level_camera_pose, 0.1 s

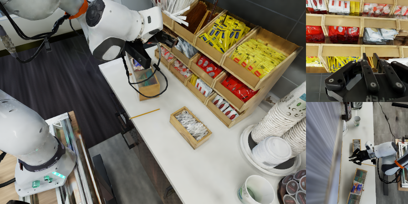R 83 376 615, 68 54 50, -59 -1 81, 20. Camera 708, 0 78 63, 100 0 0
R521594404568554550441499581020

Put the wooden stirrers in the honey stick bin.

R507615391559569543442499581020
